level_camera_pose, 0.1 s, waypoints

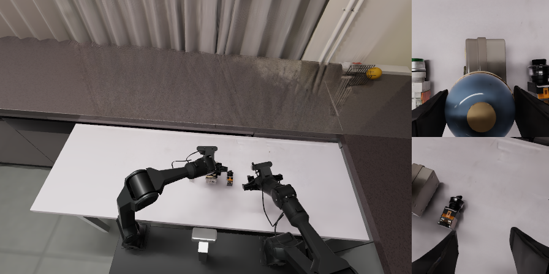R 221 841 388, -18 75 64, 96 -1 27, 47. L 35 911 455, 9 92 37, 99 -5 -13, 61. Camera 1015, 2 82 57, 100 -2 0
R555710347482575564596499527047 L509728364509592537599495487061

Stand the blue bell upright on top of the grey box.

R555710347482575564596499528048 L510734368505593535599498490051
